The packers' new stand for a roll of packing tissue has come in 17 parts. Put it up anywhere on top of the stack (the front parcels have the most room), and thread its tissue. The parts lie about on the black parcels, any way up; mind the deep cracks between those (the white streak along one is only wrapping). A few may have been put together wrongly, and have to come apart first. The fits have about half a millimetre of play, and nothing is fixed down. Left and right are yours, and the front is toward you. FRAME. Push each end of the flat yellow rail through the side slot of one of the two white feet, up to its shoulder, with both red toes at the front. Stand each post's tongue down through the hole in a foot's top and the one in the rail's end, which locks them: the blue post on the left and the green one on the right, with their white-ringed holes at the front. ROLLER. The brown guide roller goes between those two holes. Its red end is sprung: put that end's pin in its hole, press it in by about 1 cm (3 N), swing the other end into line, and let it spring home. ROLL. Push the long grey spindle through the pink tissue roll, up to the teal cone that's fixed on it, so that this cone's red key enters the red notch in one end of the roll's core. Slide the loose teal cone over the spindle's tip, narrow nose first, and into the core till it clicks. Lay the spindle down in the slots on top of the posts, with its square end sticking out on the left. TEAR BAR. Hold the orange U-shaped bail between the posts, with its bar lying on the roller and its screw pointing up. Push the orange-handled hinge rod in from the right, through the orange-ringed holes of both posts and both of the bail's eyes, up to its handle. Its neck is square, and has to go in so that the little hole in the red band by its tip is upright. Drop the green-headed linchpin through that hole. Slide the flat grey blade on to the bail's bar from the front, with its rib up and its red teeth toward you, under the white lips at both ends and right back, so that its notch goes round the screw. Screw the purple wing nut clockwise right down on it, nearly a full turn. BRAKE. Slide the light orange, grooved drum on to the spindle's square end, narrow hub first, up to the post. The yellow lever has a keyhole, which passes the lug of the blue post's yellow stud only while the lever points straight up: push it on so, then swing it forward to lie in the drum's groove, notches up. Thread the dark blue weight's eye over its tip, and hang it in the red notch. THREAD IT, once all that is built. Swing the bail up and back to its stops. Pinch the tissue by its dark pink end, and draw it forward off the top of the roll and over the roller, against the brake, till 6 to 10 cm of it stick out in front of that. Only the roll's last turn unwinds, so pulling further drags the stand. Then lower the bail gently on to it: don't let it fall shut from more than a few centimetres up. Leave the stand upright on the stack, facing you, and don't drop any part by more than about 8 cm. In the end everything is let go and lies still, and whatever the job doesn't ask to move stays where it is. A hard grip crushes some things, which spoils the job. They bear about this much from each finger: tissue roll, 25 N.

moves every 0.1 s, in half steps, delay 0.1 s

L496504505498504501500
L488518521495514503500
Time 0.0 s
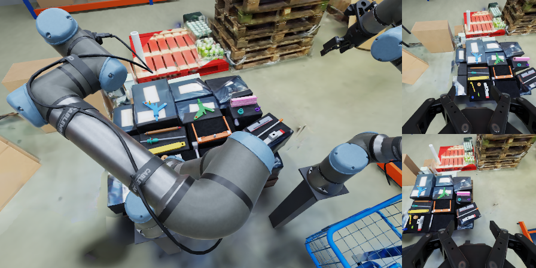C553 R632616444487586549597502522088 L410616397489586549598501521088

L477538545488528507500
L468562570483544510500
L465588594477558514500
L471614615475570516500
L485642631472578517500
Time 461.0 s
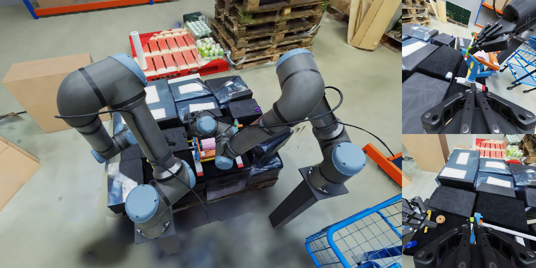C553 R481730429474582551589500545009 L457738414581558513536469412000

R500506500
R500506500
R500506500
R500506500
R500504500
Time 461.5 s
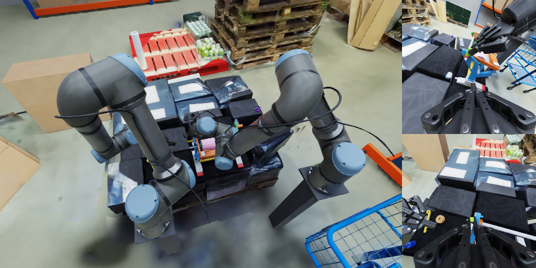C553 R481731429474582551589500545009 L457738414581558513536469412000

hold
hold
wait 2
R498500499500500500516
R498500499500500500516
R498500499500500500516
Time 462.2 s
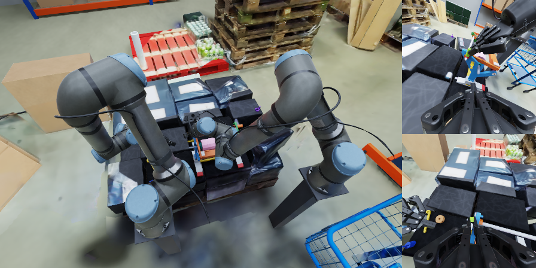C553 R481731429474582551589500545014 L457738414581558513536469412000

R500500500500500500506
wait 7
R504490495
R505480489
R507482490
R508480488
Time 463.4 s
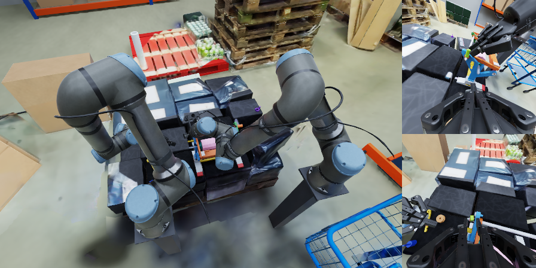C553 R481729428474582551589500545025 L457738414581558513536469412000

R508478486
R509470482
R508476486
R508474486
R508474486
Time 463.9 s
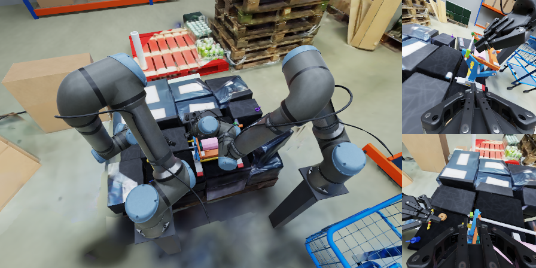C553 R483725425474582552589500545025 L457738414581558513536469412000

R509470484
R508476486
R505484491
R503494497
hold
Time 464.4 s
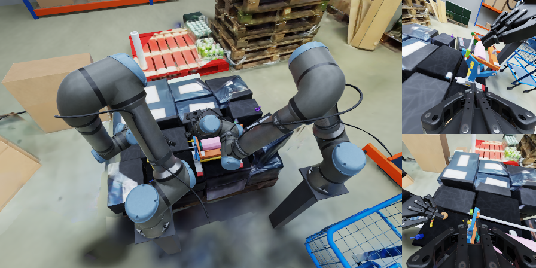C553 R484720422474582552589500545025 L457738414581558513536469412000

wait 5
R509504513498504499500
R533518545492514500500
R574538592484530499500
R617558635477546502500
R660574660470562502500
R697584669465572505500
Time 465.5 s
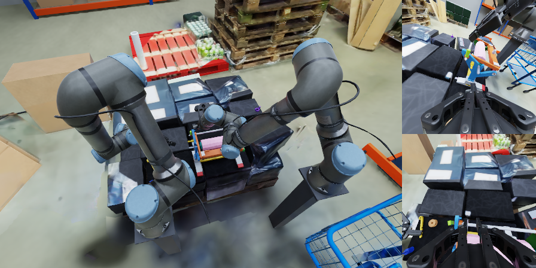C553 R499726440483587547597505526025 L457738414581558513536469412000

R728588663461582505500
R749588646460586507500
R759582620462590510500
R757576590464590510500
R742566563466586511500
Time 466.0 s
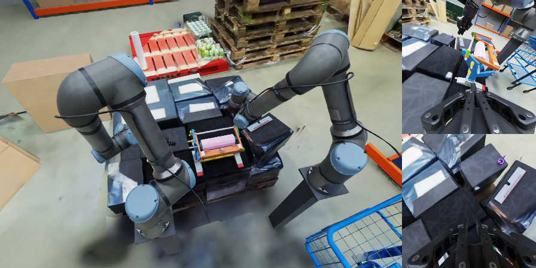C553 R552745473502597523591509459025 L457738414581558513536469412000

R716556539468578512500
R680544518474566511500
R634532505481550509500
R583522501488532505500
R536512498493514502500
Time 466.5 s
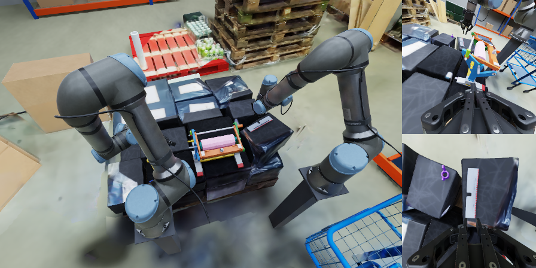C553 R594755481500600502556502417025 L457738414581558513536469412000

R511506499
hold
hold
hold
R504510501500500500495
R505518504500500500495
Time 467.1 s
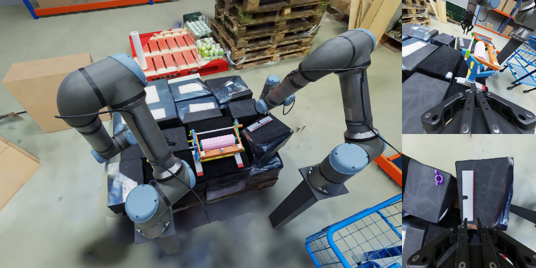C553 R597756480499600500553500415025 L457738414581558513536469412000

R507522504500500500495
R507520504
R507518504
R505516504
R505516504
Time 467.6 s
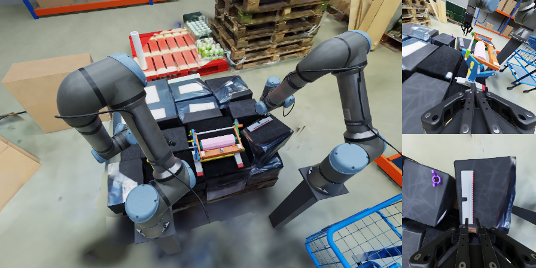C553 R598760481500600500553500415020 L457738414581558513536469412000

R503514503
R503512503
R503510503
R503510503
R503510503
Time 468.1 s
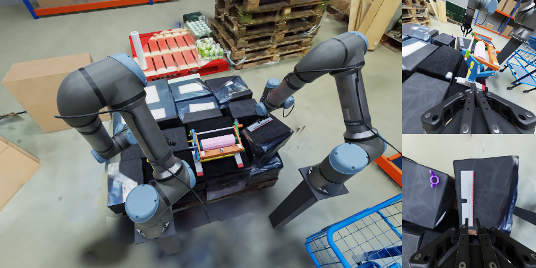C553 R599763482500600500553500415020 L457738414581558513536469412000

R503508503
R503508503
R501506502
R501506502
R501506502
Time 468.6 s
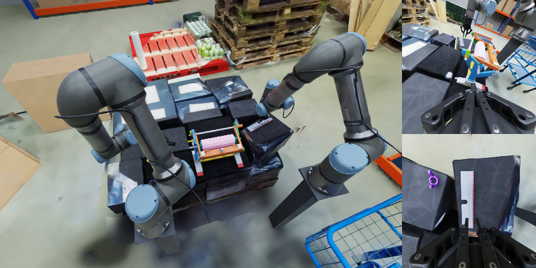C553 R600764482500600500553500415020 L457738414581558513536469412000

R501506502
R502506501
R502506501
R502506501
R502506501
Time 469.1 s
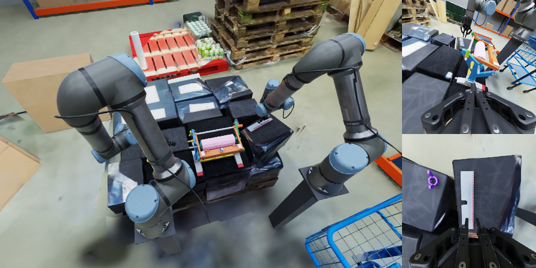C553 R600766482500600500553500415020 L457738414581558513536469412000

R501506502
R503506503
R501506502
R502504501
hold
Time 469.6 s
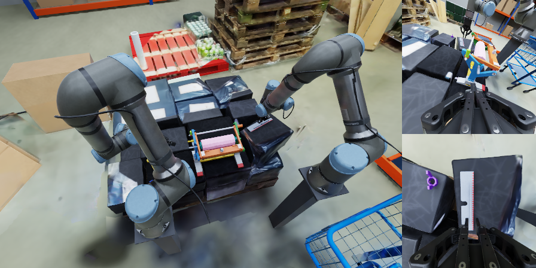C553 R601767482500600500553500415020 L457738414581558513536469412000

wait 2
R500514500
R500524500
R499530502
R499524502
R499524502
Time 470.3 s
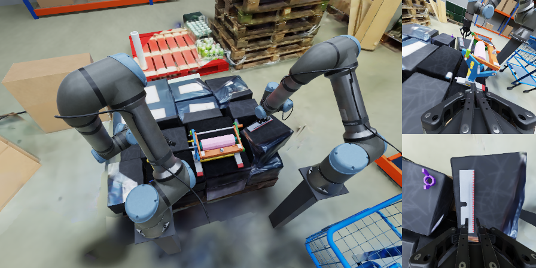C553 R601771482500600500553500415020 L457738414581558513536469412000

R500522500
R499520502
R498518501
R498516501
R500516500498500499500
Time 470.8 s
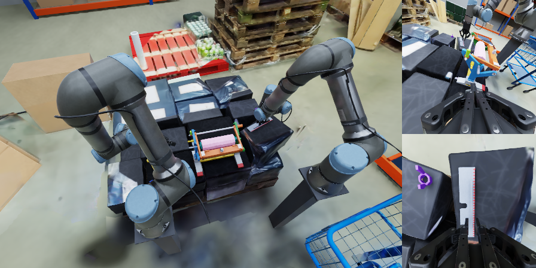C553 R601775483500600500553500415020 L457738414581558513536469412000

R500512500
R500512500
R500510500
R499510502
R499508502
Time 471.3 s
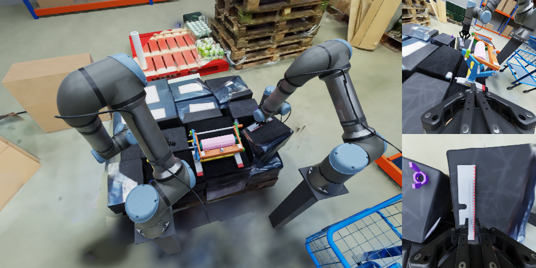C553 R601778482500600499553499415020 L457738414581558513536469412000

R499508502
R500508500
R500508500
R500506500
R500506500
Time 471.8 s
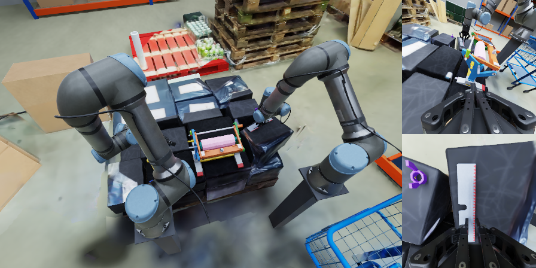C553 R601780482500600499553499415020 L457738414581558513536469412000

R499506502
R499506502
R498506501
R500506500
R500506500
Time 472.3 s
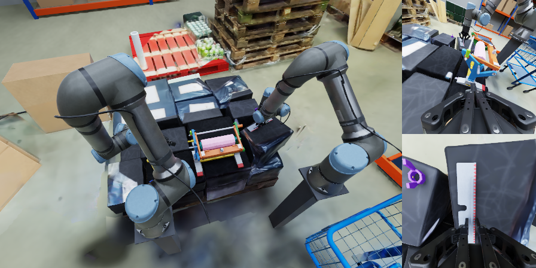C553 R601781482500600499553499415020 L457738414581558513536469412000

R500504500
R498506501
R498506501
R499504502
hold
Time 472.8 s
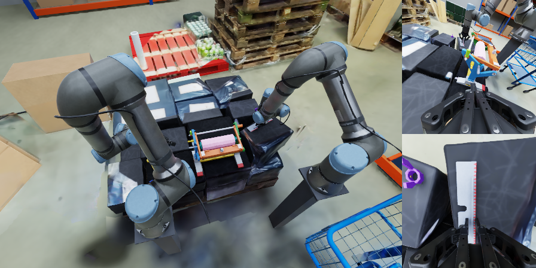C553 R601782482500600499553499415020 L457738414581558513536469412000

hold
hold
R500500500500500500480
R500500500500500500480
R500500500500500500481
hold
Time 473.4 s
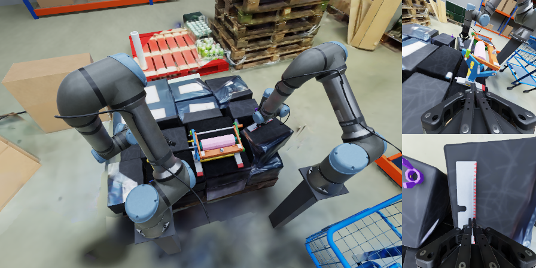C553 R601782483500600499553499415005 L457738414581558513536469412000

hold
R500500500500500500495
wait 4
R500488500
R500476500
R500478500
R500476500
R500474500
R500464500
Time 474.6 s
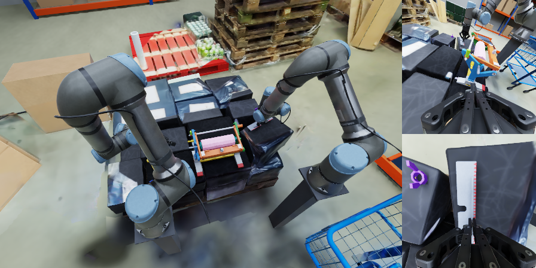C553 R601779483500600499553499415005 L457738414581558513536469412000

R500464500
R501476498
R500476500
R501474498
R500464500
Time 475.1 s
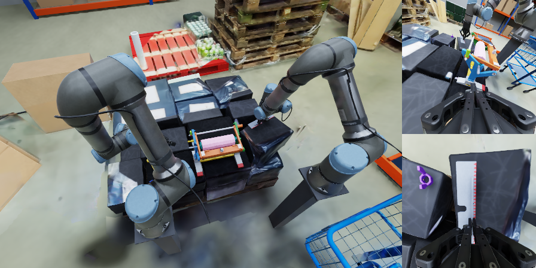C553 R601773483500600499553499415005 L457738414581558513536469412000

R501466498
R500478500
R500490500
hold
hold
